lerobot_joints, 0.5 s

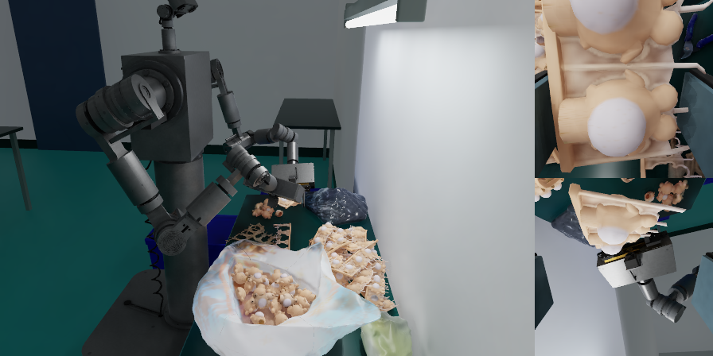R joints 116 -93 64 105 54 -82 -26, 344 -87 260, 14 87 -48, -96 24 16, 76. L joints -104 -83 136 -100 -48 63 47, 374 74 154, 7 -79 -61, -100 -1 -9, 57. Camera 418 -1214 715, -10 93 -34, 99 10 0
{"right_j1.pos": 116.5, "right_j2.pos": -92.9, "right_j3.pos": 64.2, "right_j4.pos": 104.6, "right_j5.pos": 53.6, "right_j6.pos": -81.9, "right_j7.pos": -25.6, "right_grip.pos": 93, "left_j1.pos": -104.4, "left_j2.pos": -83.0, "left_j3.pos": 136.4, "left_j4.pos": -100.3, "left_j5.pos": -47.7, "left_j6.pos": 62.6, "left_j7.pos": 46.7, "left_grip.pos": 69}

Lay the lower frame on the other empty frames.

{"right_j1.pos": 106.8, "right_j2.pos": -97.6, "right_j3.pos": 64.4, "right_j4.pos": 100.5, "right_j5.pos": 45.5, "right_j6.pos": -71.3, "right_j7.pos": -27.1, "right_grip.pos": 92, "left_j1.pos": -104.4, "left_j2.pos": -83.0, "left_j3.pos": 136.4, "left_j4.pos": -100.3, "left_j5.pos": -47.7, "left_j6.pos": 62.6, "left_j7.pos": 46.7, "left_grip.pos": 19}
